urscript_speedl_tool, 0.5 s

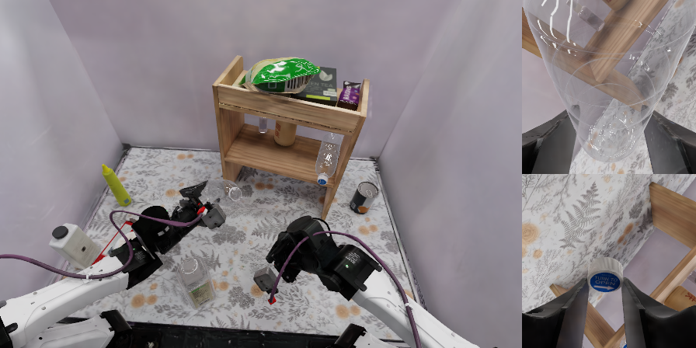R 79 657 333, -48 75 45, -58 -66 49, 29. L -113 584 439, 64 -1 76, 51 75 -42, 54. Camera 866, 2 75 66, 100 -3 0

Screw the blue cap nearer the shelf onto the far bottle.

speedl(in_tool([0.008, 0.086, -0.112, -0.28, -0.01, -0.31]), a=5) # right
rq_move(255) # right
speedl(in_tool([0.062, 0.029, 0.047, -0.10, 0.09, 0.28]), a=5) # left
rq_move(215) # left
